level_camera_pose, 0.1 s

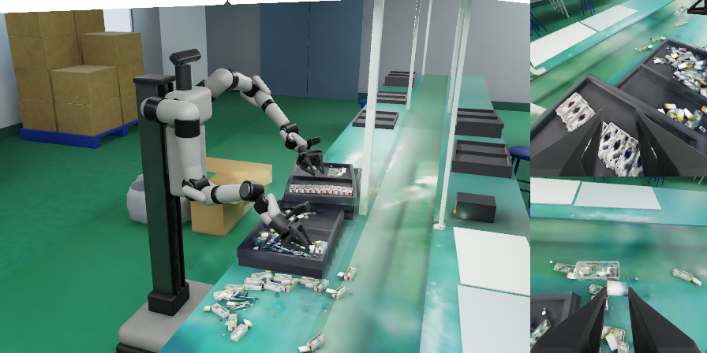R 130 719 1338, 75 56 -35, -37 -8 -93, 28. L 214 670 1883, 39 51 -77, -90 5 -43, 39. Camera 875, 0 34 94, 100 0 0
R532680585575556465463492407028 L553667721539551423410505457039

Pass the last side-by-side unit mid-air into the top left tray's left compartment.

R534676600578555472474489404017 L553667708530549418405507469040
